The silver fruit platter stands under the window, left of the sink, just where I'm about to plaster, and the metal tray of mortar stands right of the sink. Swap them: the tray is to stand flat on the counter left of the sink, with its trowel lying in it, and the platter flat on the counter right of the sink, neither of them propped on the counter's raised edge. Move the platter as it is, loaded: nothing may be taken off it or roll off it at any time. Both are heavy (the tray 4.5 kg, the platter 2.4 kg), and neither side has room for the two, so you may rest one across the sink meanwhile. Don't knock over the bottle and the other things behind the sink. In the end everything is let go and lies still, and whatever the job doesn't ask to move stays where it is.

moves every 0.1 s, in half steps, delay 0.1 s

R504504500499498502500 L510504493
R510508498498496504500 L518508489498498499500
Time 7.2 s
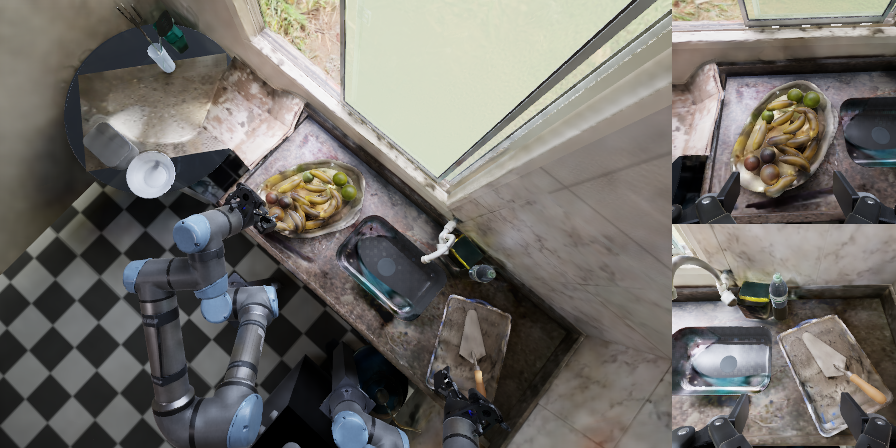C582 R587742176532587538575501434087 L449744297532588536573502432088

R521520496496492509495 L546520470494496499495
R536528494492488512495 L573532456492494499495
R552542491489482519490 L608548435488492497490
R567554488485478524490 L636562417486488498490
R576564486483474528488 L660572403482486496489
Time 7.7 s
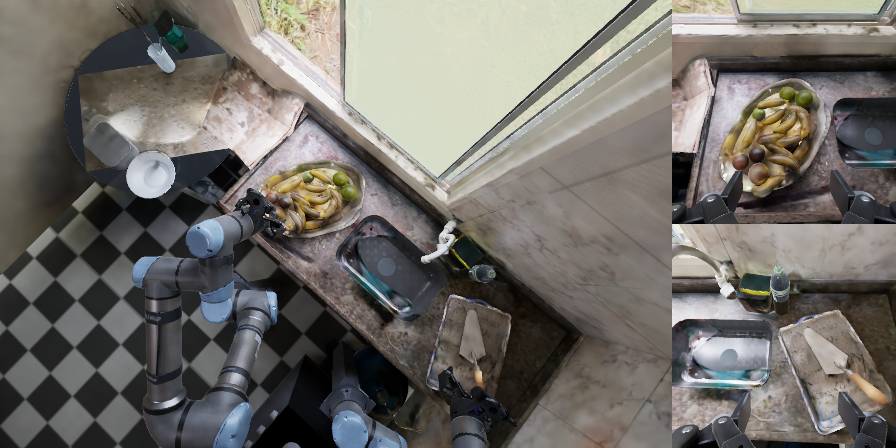C582 R592746175524590536579503439082 L459748291531589534575498434083

R584570483482472531490 L674578392482484496490
R587574482479472532487 L681580386481484494488
R590574481479470532489 L685582382481484494489
R590576481477472531487 L688582381481484494488
R590576479477472531489 L688584381479484493489
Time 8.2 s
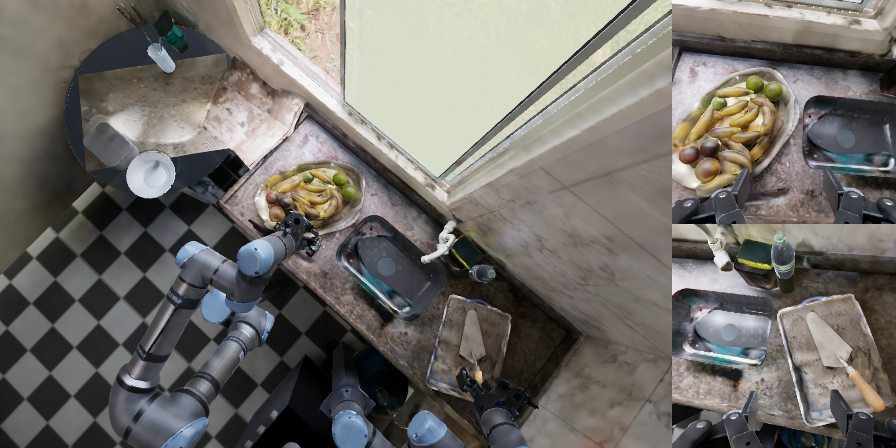C582 R605757173505596528586510450069 L485760275531591527580490441068

R592576480475472531487 L688584379480482491488
R592576480474472532489 L688584379480482491489
R592576480475474531487 L688584379481482489488
R590576481473474530489 L690582380481482489489
R590576481473474530487 L688584379481482489488
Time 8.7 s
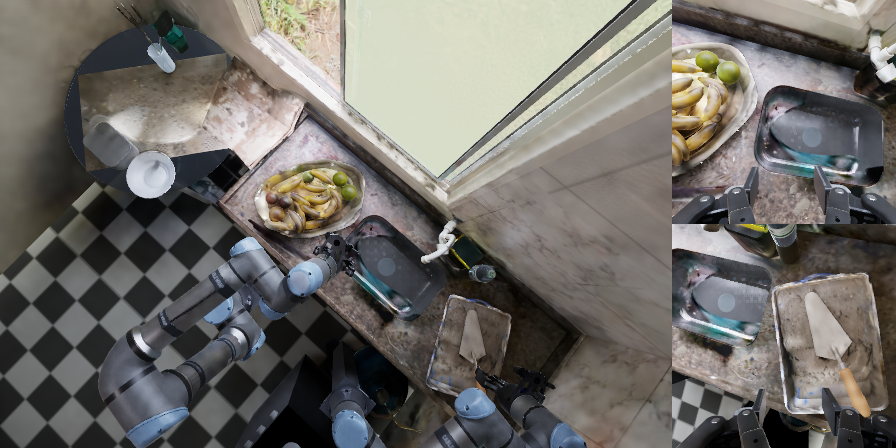C582 R619768170486598514590519461055 L513772257533592520585480451056

R590578479472476529489 L688584379483482488489
R592582480472476529488 L687586376484482486489
R592584480471478526490 L686586375487482485490
R594590481471478526490 L681590371491480485492
R593594483471480524492 L677592369495480482492
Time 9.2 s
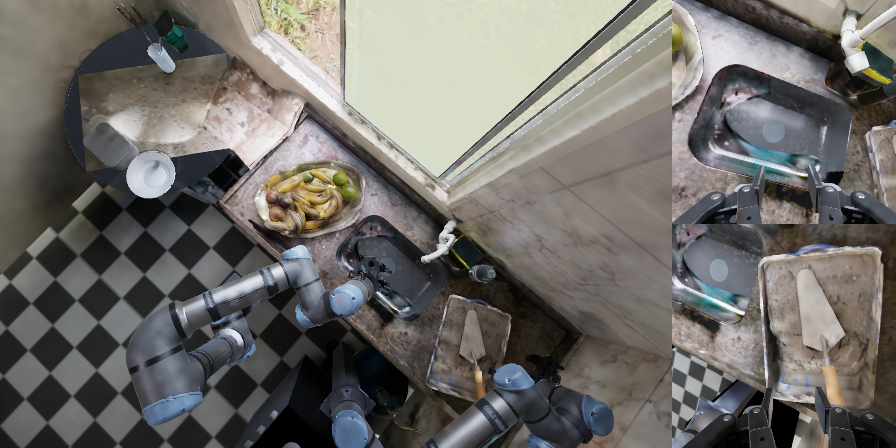C582 R632780167471596497591527469042 L542785240538591516587471461041

R593600483473480525493 L673596365499480482494
R592604485473482525495 L669598363505480480495
R592610485474484523500 L664600359509482480500
R592614486474486523500 L659602357514482480500
R591618488475488522500 L653604354518482480500
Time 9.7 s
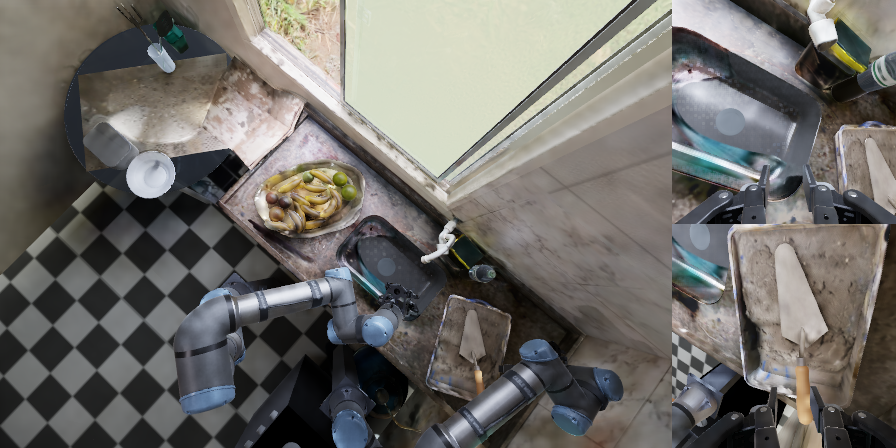C582 R646795165460590481590534473035 L567800220544587522588463469035

R591622488477488522500 L648606352522482479500
R590624490478490521500 L644608352524482480500
R590624490478490521500 L639608352526484481500
R581614490478492519500 L624598365525486483500
R574604492480492515500 L611588377524488485500
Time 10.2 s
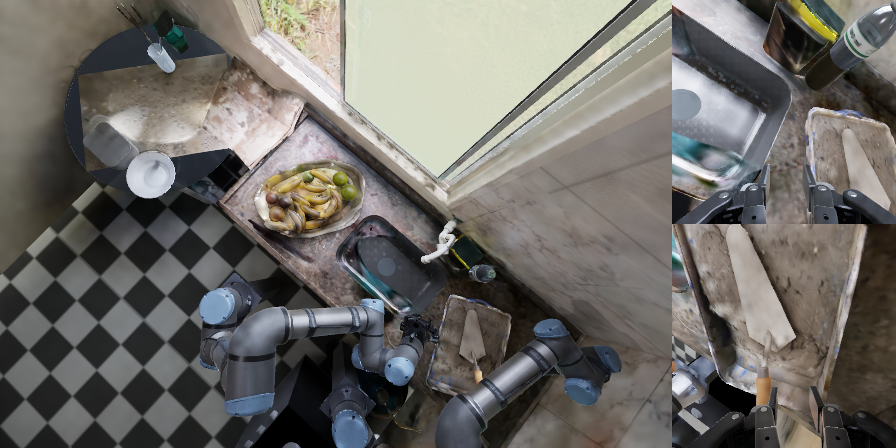C582 R660813163452582468587541473035 L589815199549579536587458473035

R556582492485494513500 L585570404518490489500
R542562495489496510500 L564552426515492491500
R526540496493498506500 L541534453509496495500
R517524497 L524522471505498498500
R510514498 L512512483
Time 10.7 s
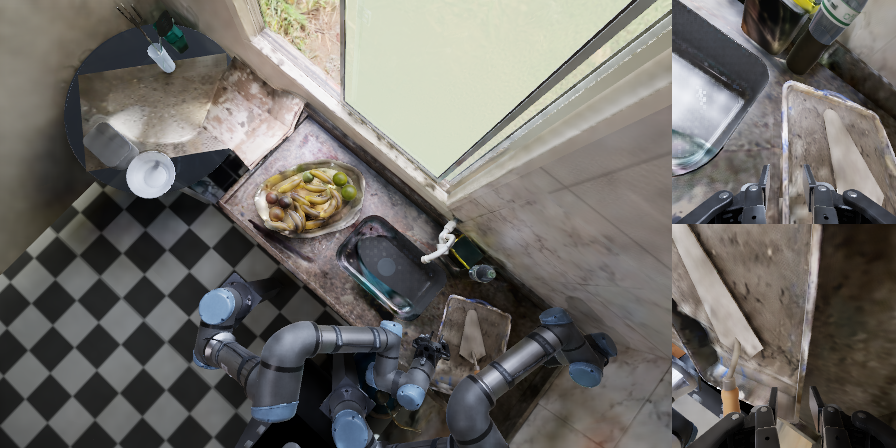C582 R667823163449577461586544473035 L600824187552573545586456473035

R505508498 L506508492
R503506499 L502504495
L502502496
hold
hold
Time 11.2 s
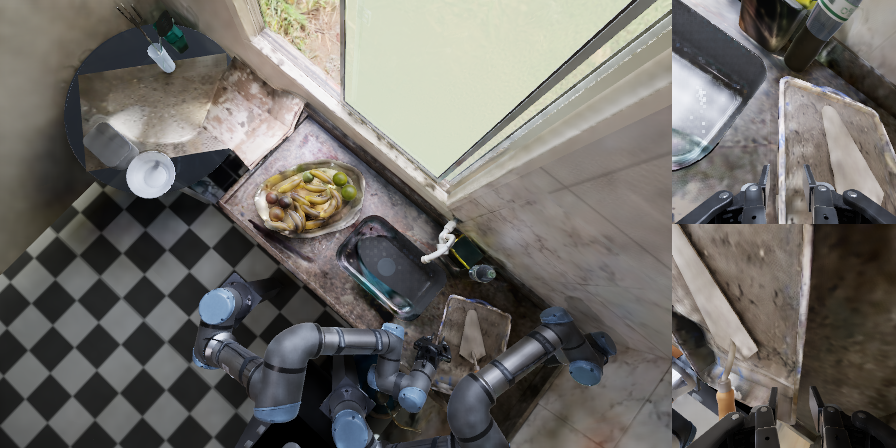C582 R668824162448576461586544473035 L601825186551573545586457473035

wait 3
R498506499 L501506503
R495512498 L505512504
R488532492 L513530510
R482550487 L521546516
R476558480 L529556524
R470564478 L534562533
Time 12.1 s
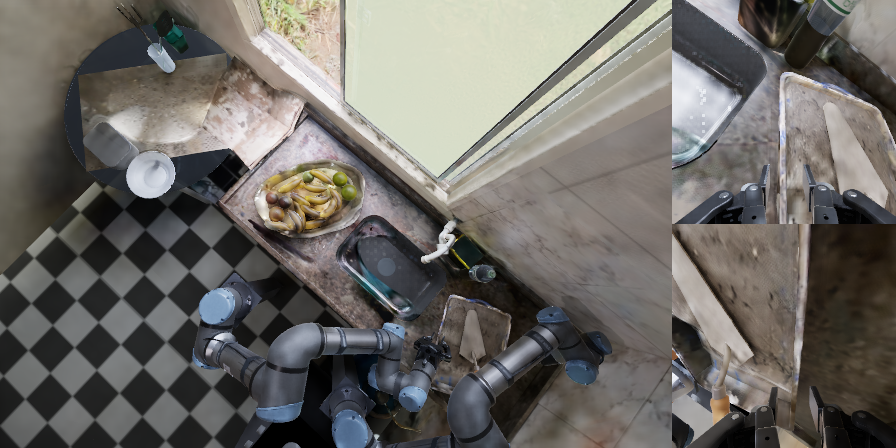C582 R666829162448576461586544472035 L602829186551573545586457472035

R471556476 L532556532
R472548479 L528548530
R477536483 L523536526
R481528485 L521528522
R487516490500498500487 L516520518500498500487
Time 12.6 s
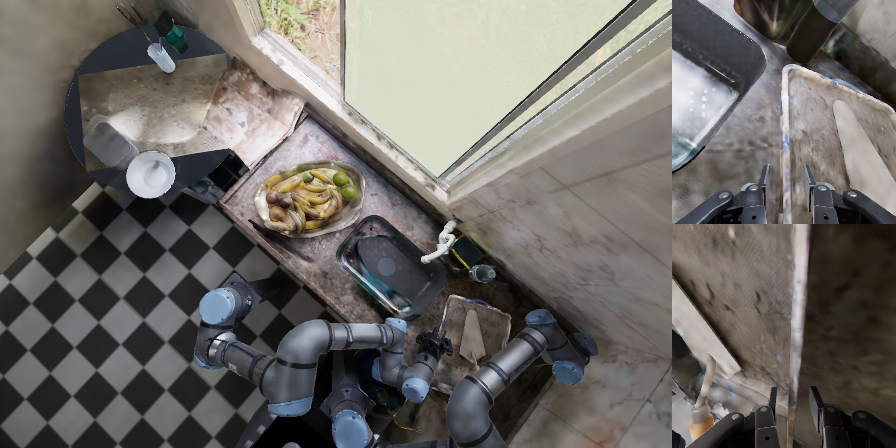C582 R662837158448576461586544472035 L606836190551573545586457472035

R490510493500498500487 L511512514501498498487
R495504496500498500479 L508508510501498498478
R496500498500498500479 L505504509501498498478
R498498499500500500484 L503502508500498500486
R498496499500500500489 L503500508500498500489
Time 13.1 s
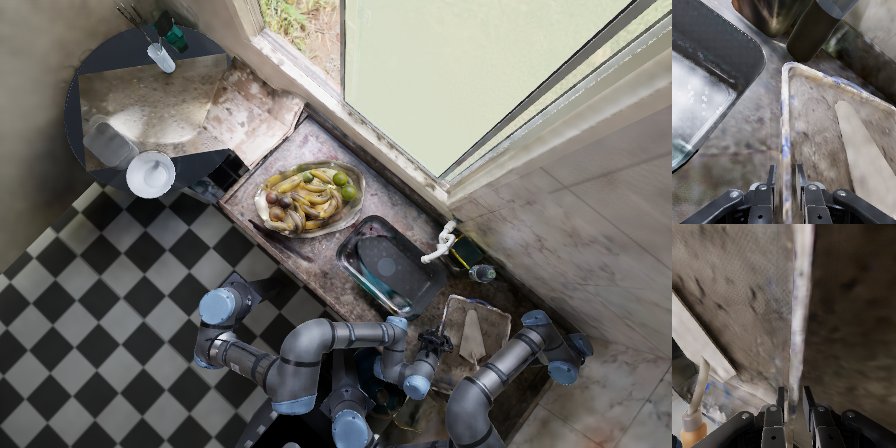C582 R661839157448576460586544473017 L608838191552572546586456473015

R499496502500500500483 L501500507500500500485
R500496500500500500486 L501500507500500500487
R500496500500500500488 L499500506500500500488
R500496500500500500489 L500498504500500500489
R500494500500500500491 L499494502500500500491
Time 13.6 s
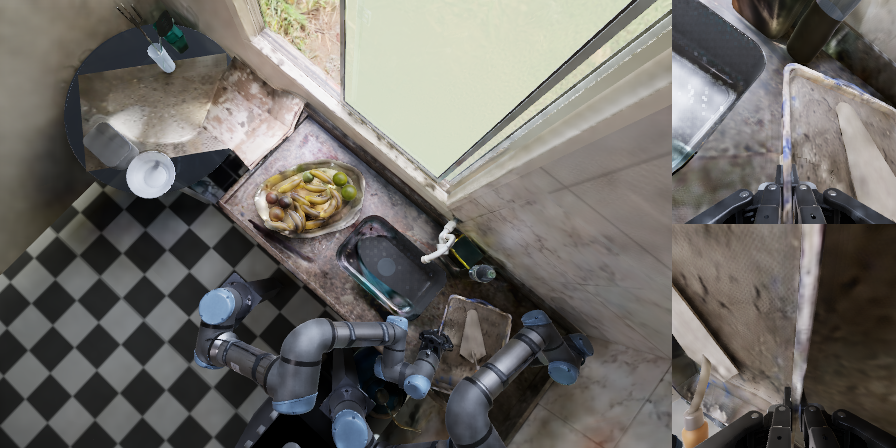C582 R661839157449576460586544473009 L608838191551573546586456473009

R500490500500500500491 L499490502500500500491
R500478500500500500491 L499478502500500500491
R500466500 L499466502
R502454501 L499454502
R502448501 L502442501
R502452501 L502442501
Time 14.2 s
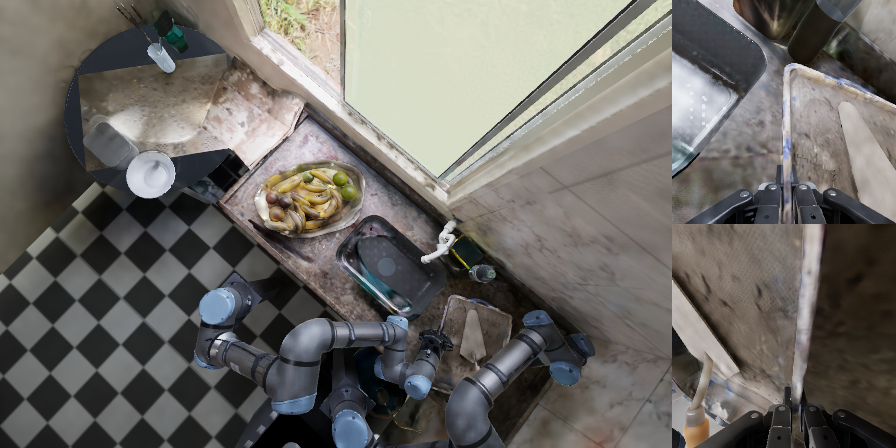C582 R661835157448576460585544473009 L608836191551573546586457473009

R502458501 L502446501
R503470499 L504458502
R504478500 L504466500
R504486500 L504474500
R504490500 L504478500
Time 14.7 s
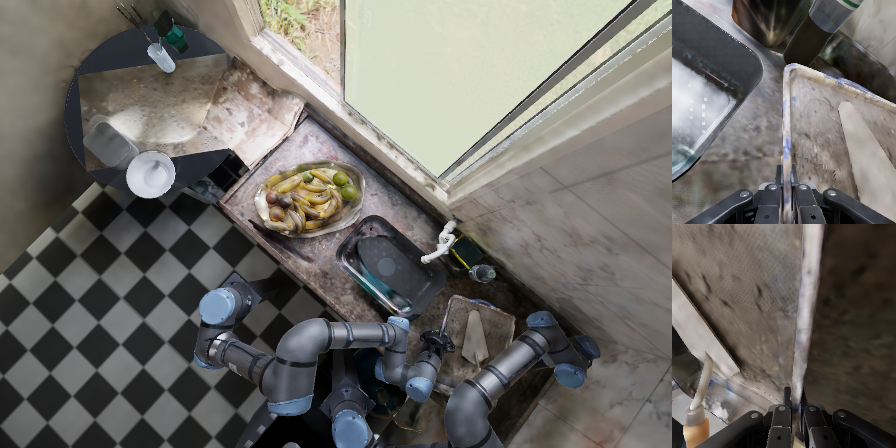C582 R661831158448576460585544473009 L607832191550573546586457473009

R503492499 L504480500
R503494499 L503480499
R503494499 L503480499
R503494499 L503482499
R503496499 L503484499
L502488501
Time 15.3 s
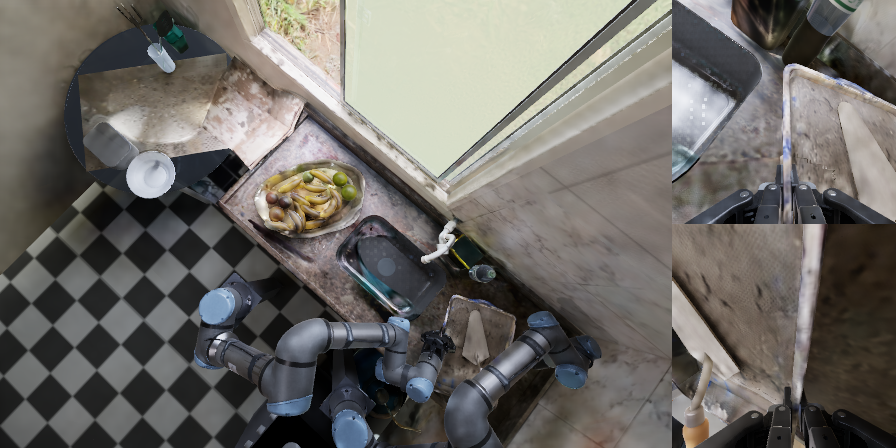C582 R661830157448576460586544473009 L608830191551573546586457473009

L502492501
L502496501
hold
hold
hold
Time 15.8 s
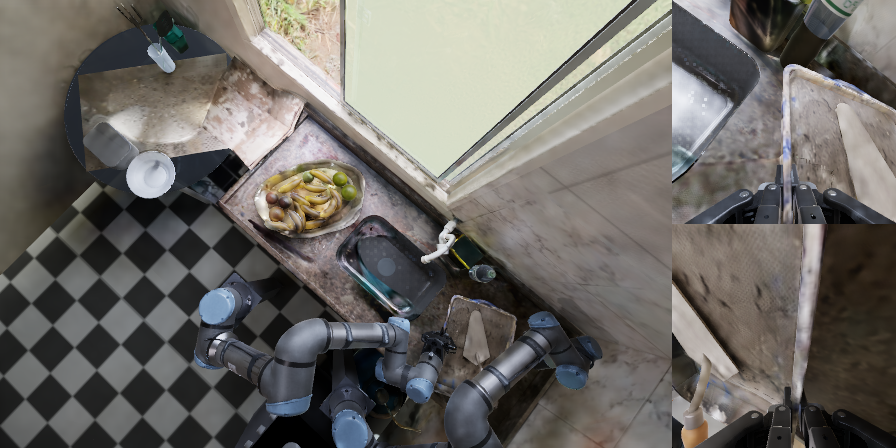C582 R661830157449576460586544473009 L608829191551573546586456473009

hold
R491498500500502500491 L496500505500502500491
R482496501500506500491 L491498511500506500491
R455492502500514500491 L476494524500514500491
R431490502500520500491 L462492536499520502491
R395488505500532500491 L442488555499532502491
R367486508500540500491 L427486570499540502491
R338486519499546502491 L410486587500546500491
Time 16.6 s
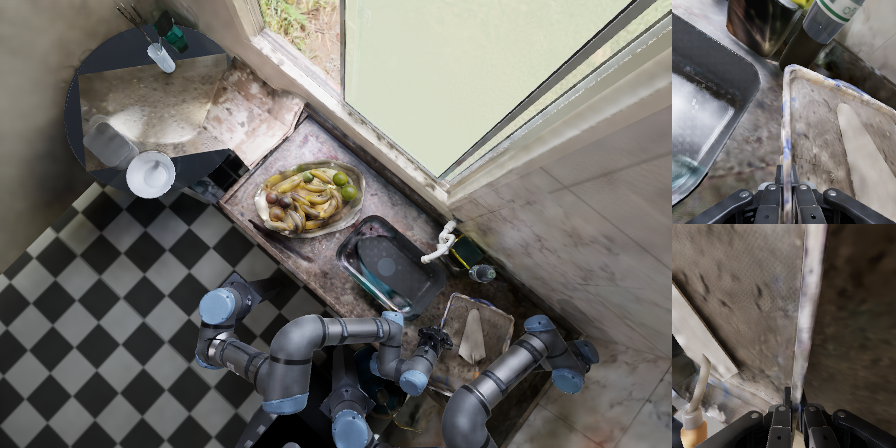C582 R654829157446576465584543466009 L604827196555573541583456466009

R320486531501548503491 L398488599500548500491
R308488545501548503491 L391490606500548500491
R305492557501546503491 L384494612500546500491
R305496568501544503491 L383496614498544499491
R306498575501542503491 L382500616498542499491
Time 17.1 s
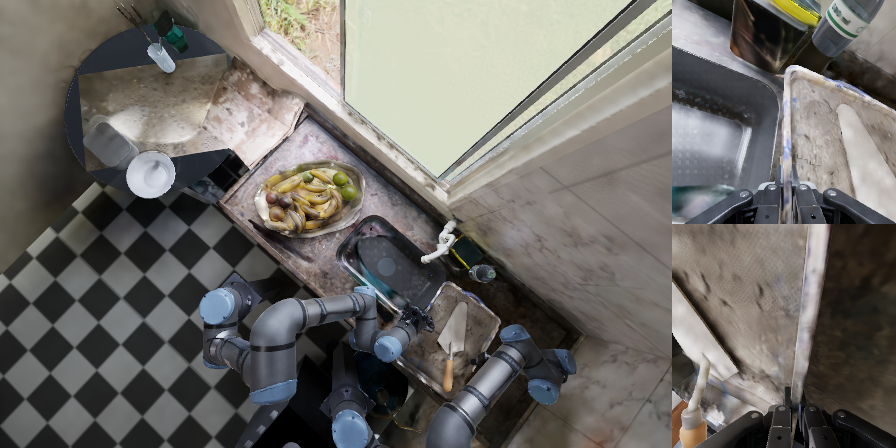C582 R629827162439577479573543447009 L589825212563573528573457447009

R306500579499540502491 L383502614498542499491
R307500582499540502491 L384502612498540499491
R307500582500538500491 L384502610500540500491
R309500583502538501491 L388502607500540500491
R314502592502538501491 L393502612498538499491
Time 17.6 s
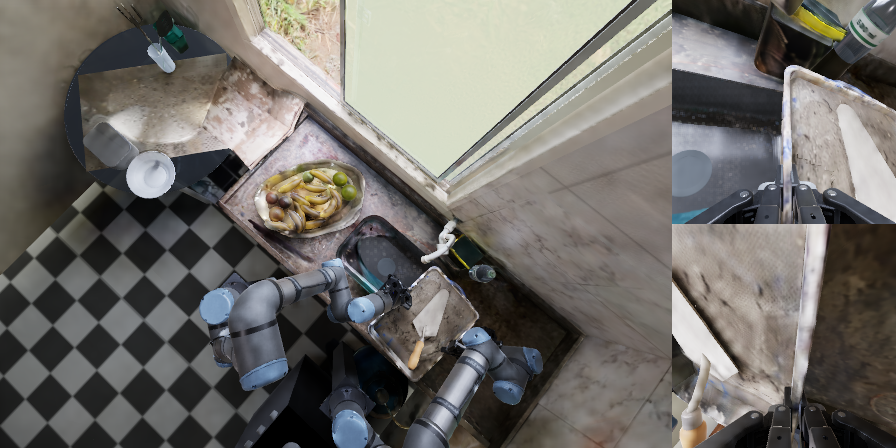C582 R600826173436577492561543433009 L572825231567573514561457433009

R319502600501538503491 L397504616498538499491
R333504618501536503491 L409506630498536499491
R343506633501534503491 L419510641498536499491
R366510652501530503491 L434514657498532499491
R383510667501528503491 L447516667498530499491
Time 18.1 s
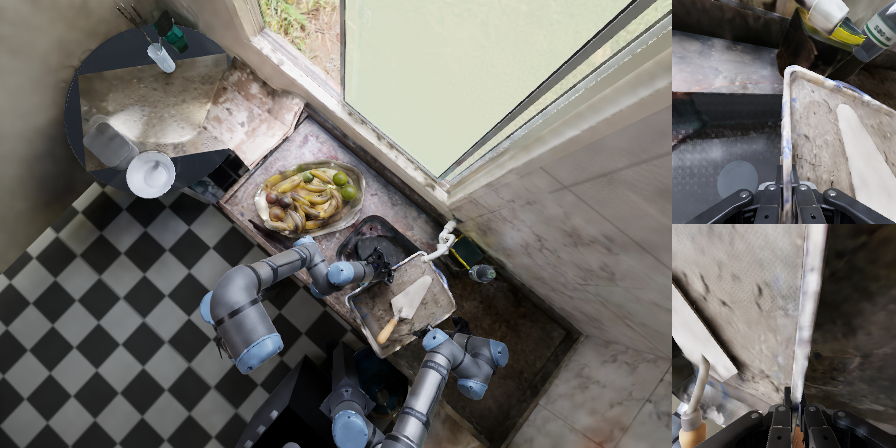C582 R573827191436577505546543422009 L556825253568573501546458422009

R402512669501524503491 L460516666496526500491
R415512668501522503491 L470516664496524500491
R431520649501518503491 L476524641496520500491
R442524628501516503491 L482530619496518500491
R457534599501512503491 L487540588496512498491
